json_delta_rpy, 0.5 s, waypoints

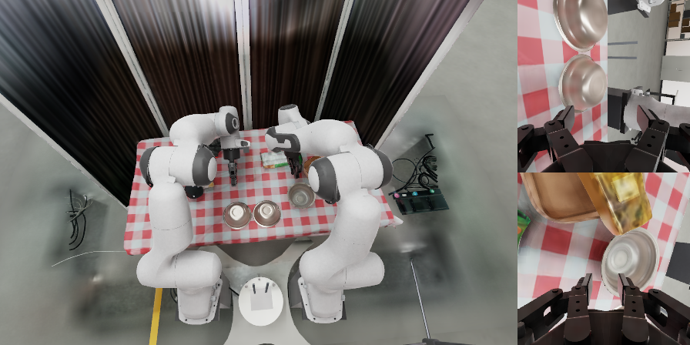R 462 -165 106, -43 -16 -89, -83 -31 46, 31. L 400 113 129, -84 -7 -54, -54 -5 84, 72. Camera -151 5 1264, 47 0 -88, -1 -100 0

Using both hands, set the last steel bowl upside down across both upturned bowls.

{"right": {"position": {"x": -25.8, "y": -8.8, "z": -56.9}}, "left": {"position": {"x": -30.9, "y": 17.9, "z": 106.1}, "rotation": {"roll": -5.2, "pitch": -5.8, "yaw": 1.6}, "grip": 0.47}}
